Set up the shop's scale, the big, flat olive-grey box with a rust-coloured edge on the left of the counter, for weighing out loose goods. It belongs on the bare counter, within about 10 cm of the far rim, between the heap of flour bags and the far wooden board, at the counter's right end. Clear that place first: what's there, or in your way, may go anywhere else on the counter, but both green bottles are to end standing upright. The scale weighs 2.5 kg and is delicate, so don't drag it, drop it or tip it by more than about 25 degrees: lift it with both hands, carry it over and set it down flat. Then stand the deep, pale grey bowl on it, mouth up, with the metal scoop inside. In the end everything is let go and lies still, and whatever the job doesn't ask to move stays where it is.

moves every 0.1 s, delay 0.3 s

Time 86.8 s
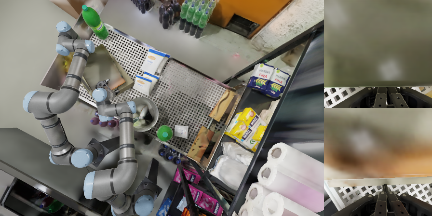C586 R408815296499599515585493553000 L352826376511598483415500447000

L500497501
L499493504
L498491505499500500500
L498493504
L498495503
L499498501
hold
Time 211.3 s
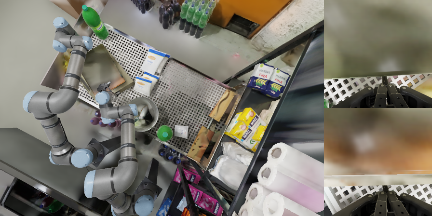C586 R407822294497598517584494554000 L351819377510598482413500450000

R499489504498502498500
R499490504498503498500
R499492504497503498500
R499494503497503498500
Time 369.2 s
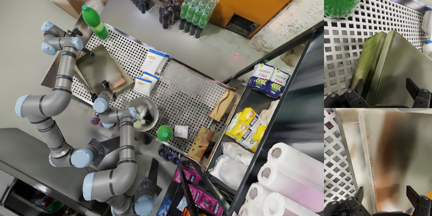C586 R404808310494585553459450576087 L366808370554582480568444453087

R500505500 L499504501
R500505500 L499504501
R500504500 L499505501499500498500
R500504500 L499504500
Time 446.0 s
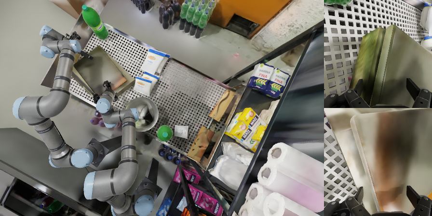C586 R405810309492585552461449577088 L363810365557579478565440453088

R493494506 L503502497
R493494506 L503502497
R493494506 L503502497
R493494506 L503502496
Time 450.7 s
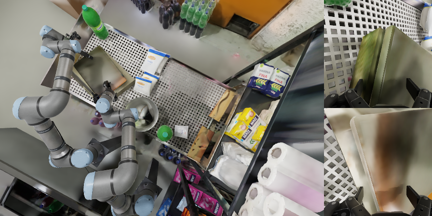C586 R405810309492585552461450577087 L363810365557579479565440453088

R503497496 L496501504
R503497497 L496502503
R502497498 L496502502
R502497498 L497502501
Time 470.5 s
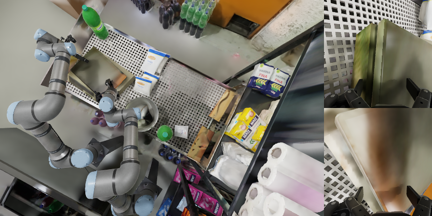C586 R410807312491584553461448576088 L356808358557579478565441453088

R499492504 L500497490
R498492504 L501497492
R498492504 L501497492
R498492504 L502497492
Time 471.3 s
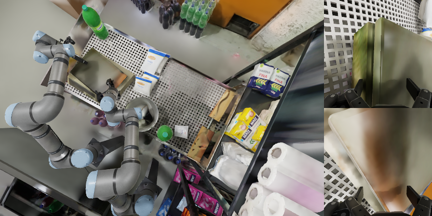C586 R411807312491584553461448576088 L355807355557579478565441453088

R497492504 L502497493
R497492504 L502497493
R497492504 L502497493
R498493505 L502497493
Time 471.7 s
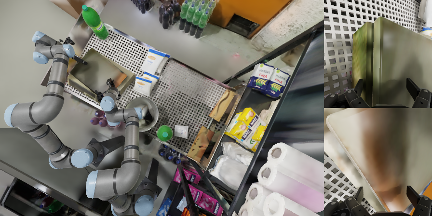C586 R412807313491584553461448576088 L354807354557579478565441453088

R497493505 L502497494
R497493505 L502498494
R497494505 L502498494
R497494505 L502498494
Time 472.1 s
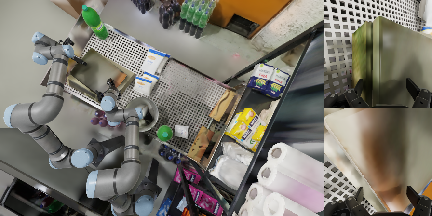C586 R412807313491584553461448576088 L354807353557579478565441453088

R497494505 L502498494
R496494504 L503498495
R496494504 L503498496
R495494504 L504497496
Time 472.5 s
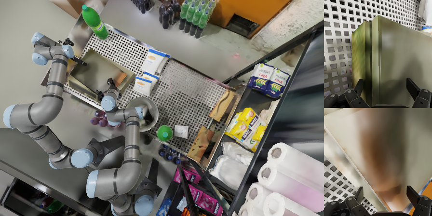C586 R413807314491584554461448576088 L353807352557579478565441453088

R495495503 L504497497
R495495503 L504497497
R494495503 L504498497
R494495503 L504498497
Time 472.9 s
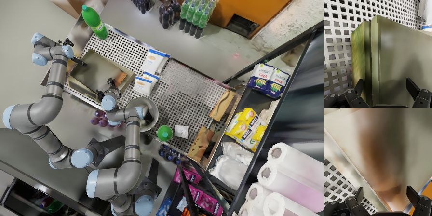C586 R413807314491584554461448576088 L353807352557580478565441453088

R494495503 L504498497
R494494502 L504498498
R494494502 L505498498
R494494502 L505498498
R494494502 L505498498
R494494502 L505498498
R494494502 L505498498
R494494502 L505498498
R495494504 L506498499
R496494506 L506498501
R497494507 L507498502
R498494508 L508498504
R498494509 L509498505
R498495509 L509499505
R498495509 L509499505
R498495509 L509499505
R498495509 L509500505
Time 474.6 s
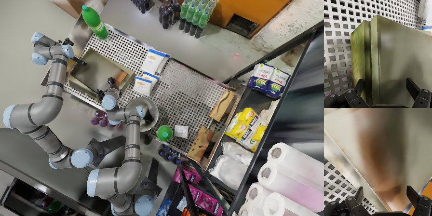C586 R414806315491584554461447576088 L353807353556580479566441453088

R498494509 L509500505
R497494509 L509500506
R497494509 L509500506
R497494509 L509500506
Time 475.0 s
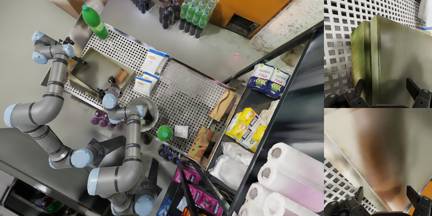C586 R415806317491584554461448576088 L354807354556580479566441453088

R497494509 L509500505
R497495508 L508500504
R496495507 L508500504
R496495507 L508500503
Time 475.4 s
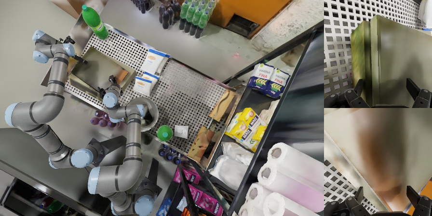C586 R416806319491584554461448576088 L355807356556580479566441453088

R496494507 L508500503
R496494507 L508500503
R496494506 L508500503
R496494506 L508500503
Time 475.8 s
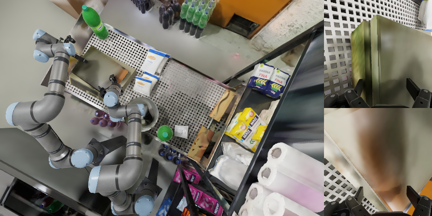C586 R416806320491584554461448576088 L355807357556580479566441453088

R495494506 L507500502
R495495506 L507500502
R495495506 L507500502
R495495506 L507500502
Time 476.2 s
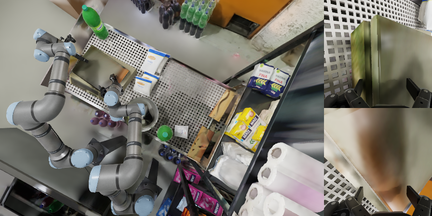C586 R417806321491584554461448576088 L356807358556580479566441453088

R495494506 L507500502
R495494506 L507499502
R495494506 L508499503
R495494506 L508499503
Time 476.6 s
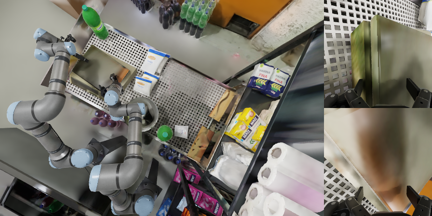C586 R417806321491584554461448576088 L356807359556580479566441453088

R495494506 L508500502
R495495505 L507500501
R494495504 L507500500
R494495504 L506500500
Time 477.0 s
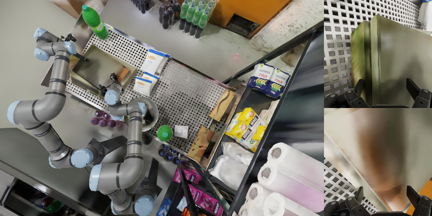C586 R418806322491584554461448576088 L357806359556580479566441453088

R494495503 L506500499
R494494503 L506500499
R494494503 L506500499
R494494502 L506500499
R494494502 L506499499
R494495502 L506499499
R494495502 L506499499
R494495502 L506499499
R494495502 L506500499
R494495502 L506500498
R494496502 L506501498
R494498502 L506503498
R494499502 L506504498
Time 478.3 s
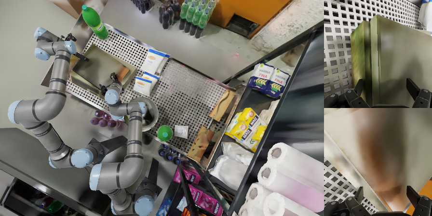C586 R418806323491584554461448576088 L357807360556580479566441453088

R494500502 L506506498
R494500502 L506506499
R494501502 L506507498
R494501502 L506507498
R494502502 L506506498
R494501502 L506505498
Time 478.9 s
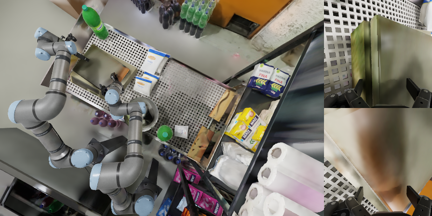C586 R418807323491584554461448576088 L357808360556580479566441453088

R495501502 L506505498
R495501502 L505505498
R495501501 L505505498
R495501501 L505503498
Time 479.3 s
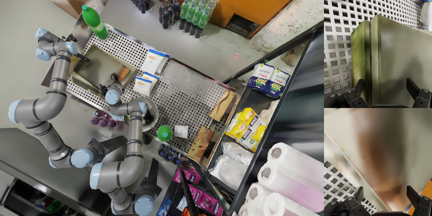C586 R418809323491584554461448576088 L357809360556580479566441453088

R495500501 L505502498
R496500500 L504502497
R497501500 L504501497
R500500500500500500500 L500500500500500500500
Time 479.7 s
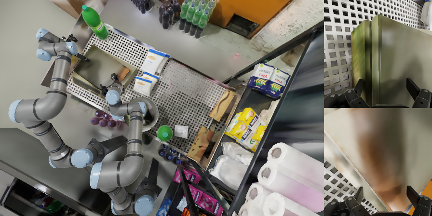C586 R418809323491584554461447576088 L357810360556580479566441453088

hold
L499501501
L504501501
L504501501
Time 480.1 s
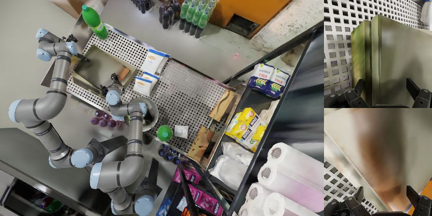C586 R418809323491583554461447575087 L357810360557580478565441453088

L504501501
L504501500
L504501500
L503501500
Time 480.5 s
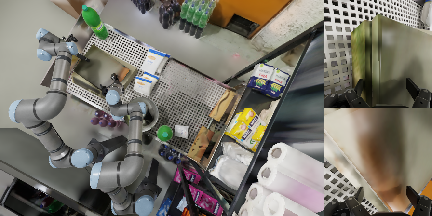C586 R418809323491584554461447576087 L357810360556580479566441453088

L503501500
R500500499 L502500500
R501500499 L502500501
R502499498 L501500501
R503499498 L500500502
R503499497 L499500502
R504498497 L498500503
R504498497 L497501503
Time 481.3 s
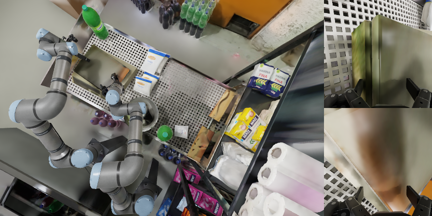C586 R418809323491584554461447576087 L357810361556580479566441453088

R504498497 L496501503
R504498497 L496501503
R504498498 L496501502
R503498498 L496502502
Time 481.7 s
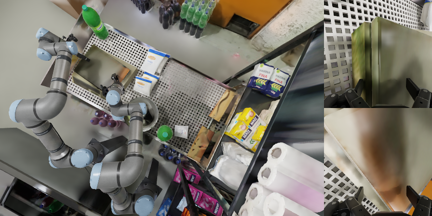C586 R419809322491584554461447576087 L357810361556580479566441453087

R502498499 L497502501
R501498499 L497502501
L498502500
L498502500
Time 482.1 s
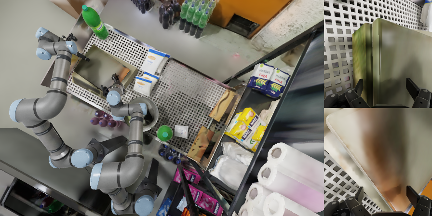C586 R419809322491584554461447576087 L357809362557580479566441453087

hold
hold
hold
hold
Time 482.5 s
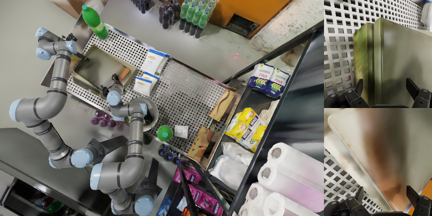C586 R420809322491584554461447576087 L356810362557580479566441453087

hold
R499501500501498501500
R499502500502496502500 L501499500
R498503500502494503500 L501498499
R498504500502493503500 L501498499499500499500
R498503500501494503500 L501498499
R498504500501494503500 L501498499
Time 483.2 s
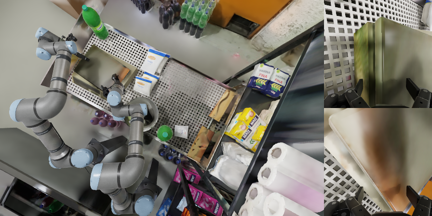C586 R419809322490583555461446575087 L356810362556580479566441453087

R498504499501494503500 L501498500
R498505499502493503500
R498506499502493503500
R498505499502494502500
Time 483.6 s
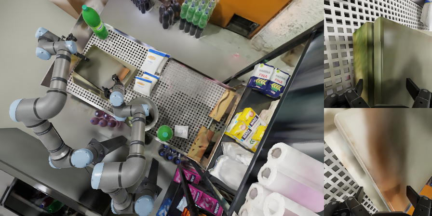C586 R419809322485582555458444571087 L356810361557579478565440453087

R499505499501496502500
R499504500
R500504500
R500503500
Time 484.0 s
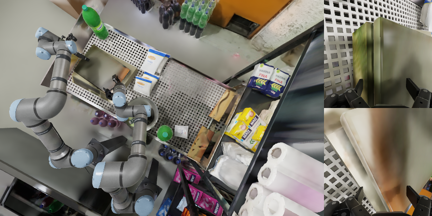C586 R418809322480580556455442568087 L357810361557579478565440454087

R500503500
R500502499
hold
hold
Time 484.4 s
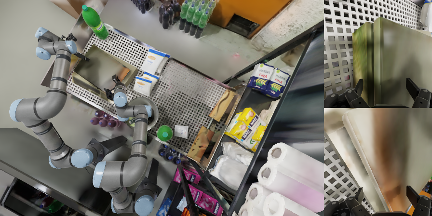C586 R418810322478580556455441567087 L357810361557579478565440454087

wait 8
R499500501
R499500502 L501501500
R498501502 L502501499
R499501502 L502502499
R499502502 L502501499
R500503501
R500502501
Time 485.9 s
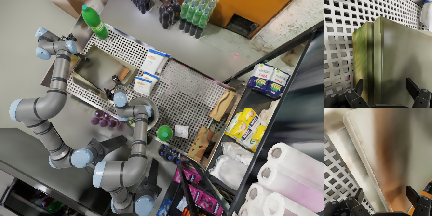C586 R418810322478580556455441567087 L357810361557579478565440454087

R500502501
hold
hold
hold
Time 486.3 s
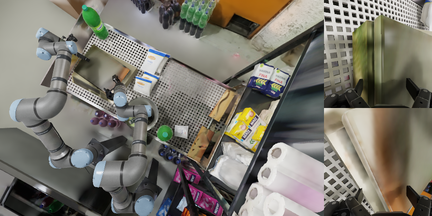C586 R418811322478580556455441567087 L357811361557579478565440454087

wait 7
L499500501
L498500501
hold
hold
L499502500
L499502500
L499502500
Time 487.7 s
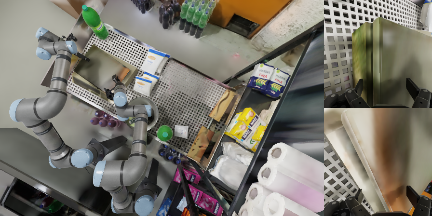C586 R418811322478580556455441567087 L357810361557579478565440453087

L499502500
hold
hold
hold
hold
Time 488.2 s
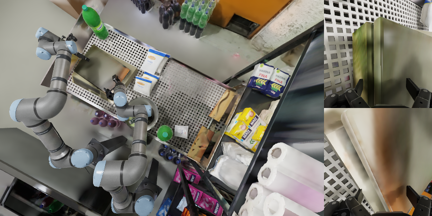C586 R418811322478580556455441567087 L357810362557579478565440454087

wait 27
L500500500500500500494
L500500500500500500494
L500500500500500500494
hold
hold
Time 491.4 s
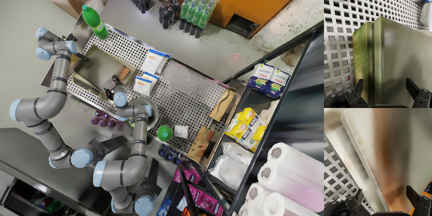C586 R418811322478580556455441567087 L357810361557579478565440454087

hold
hold
hold
hold
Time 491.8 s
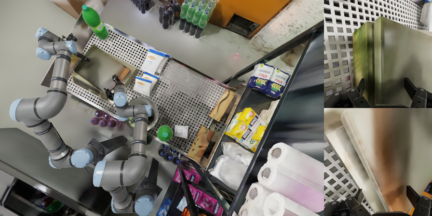C586 R418811322478580556455441567087 L357810361557579478565440454081

hold
hold
hold
hold
hold
hold
hold
L500499500
R500499500 L499498500
L499498501
L499498500
L499498501
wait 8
R499500501
L501501499
R498500501
R498501501 L501501498
R498502501 L502501498
R498502500 L502500499
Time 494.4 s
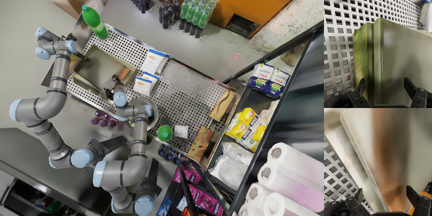C586 R418810322478580556455441567087 L356809362557579478565440454081

R498502500 L502499499
R498502500 L502498500
R498502500 L502498500
R497501500 L503498500
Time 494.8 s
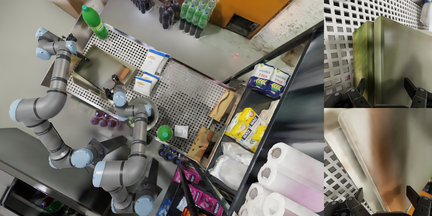C586 R417810322478580556455441567087 L356810361557579478565440454081

R497501500 L503498500
R497500501 L503498500
R497500500 L503498500
R497500500 L503498500
R497500500 L503498500
R497500500 L502499500
R497501500 L502499500
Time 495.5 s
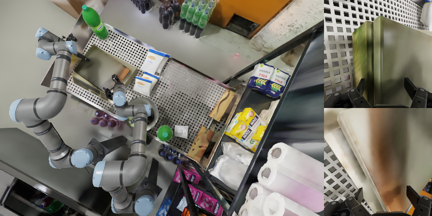C586 R417810323478580556455441567087 L357810361557579478565440454082

R497500500 L502499500
R497500500 L502499500
R497500500 L502499500
R497500500 L502499500
R497500500 L502499500
R497500500 L502499500
R497501500 L502499500
R497501500 L502499500
R497500500 L503499500
R496499501 L503499500
R496499501 L503499500
R496498501 L503499500
R496498501 L503498500
R496497501 L503498500
R496497501 L503498499
R495497501 L503498499
R495496501 L503499499
R495496501 L503499499
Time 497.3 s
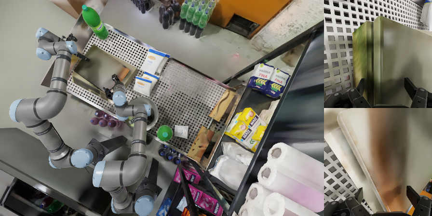C586 R417810323479581555455442568088 L357810361557579478565440454082

R495496501 L503499499
R495496501 L503499500
R495496501 L503499500
R495496501 L503499500
R495496501 L503499500
R495496501 L503499500
R495496501 L503499500
R495496501 L503499500
R495496501 L503499500
R495496501 L503499500
R495496501 L503499500
R495496501 L503499500
R495496501 L503499500
R495495502 L504498500
R495495502 L504498500
R495494502 L504498500
R495494502 L504498500
R494494502 L504497500
R494493502 L504497500
R494493502 L504497500
R494493502 L504497499
R494493502 L504497499
R494493502 L504497499
R494493502 L505498499
R494494502 L505498499
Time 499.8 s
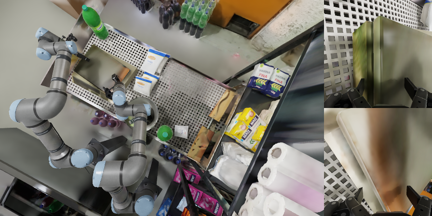C586 R417810323479581555455442568088 L357810361557579478566441453082

R494494501 L505498499
R494494501 L504498499
R494494501 L504498499
R494494501 L504498499
R494494501 L504498499
R494494501 L504498499
R494494501 L504498499
R494494501 L504498499
R494494501 L504498499
R494493501 L504497499
R494492501 L504496499
R494491501 L504496499
R494491501 L504495499
R494490501 L505495499
R494490502 L505494499
R494491502 L505495499
R494492502 L504496499
R494492502 L504496499
R494492502 L504497499
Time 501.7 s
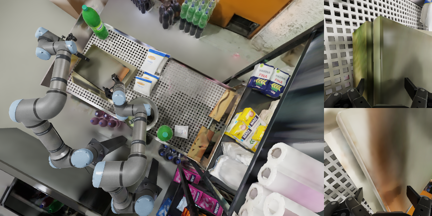C586 R417809323479581555455442568088 L357809361557580478566441454082

R494493502 L504497499
R494493502 L504498499
R494493502 L504498499
R494493502 L504498499
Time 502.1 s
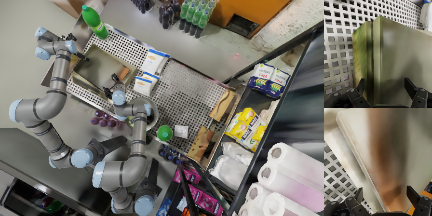C586 R417809323479581555455442568088 L357808361557580478566441453082

R494493501 L504498499
R494493501 L504498499
R494493501 L504498499
R494493502 L504499499
R494493502 L504499499
R494492501 L504498499
R494491501 L505497499
R494490502 L505496499
R494490502 L505495499
R494488502 L505493499
R494487502 L505491500
R494486502 L505490500
R494485502 L505489500
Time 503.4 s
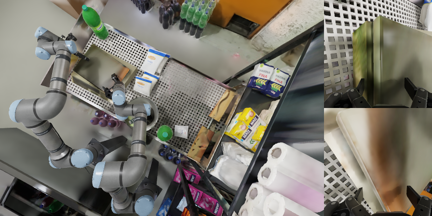C586 R417808323479581555455442568088 L357808361557580478566441453082

R494485502 L505489499
R494485502 L504489499
R495485502 L504489499
R495485502 L505489499
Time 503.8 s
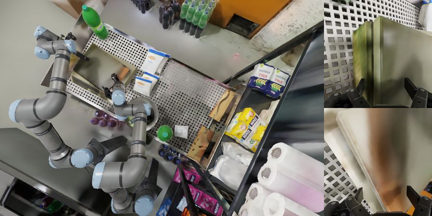C586 R417806323479581555455442568088 L357806362557580478566441453082

R495484503 L505489499
R495484503 L505489500
R495484503 L505488500
R495484503 L505488499
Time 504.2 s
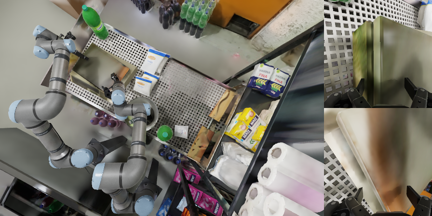C586 R417804323479581555455442568088 L357804362557580478566441453082

R495486502 L505491499
R495489502 L505493499
R495491502 L505495499
R495492502 L505496499
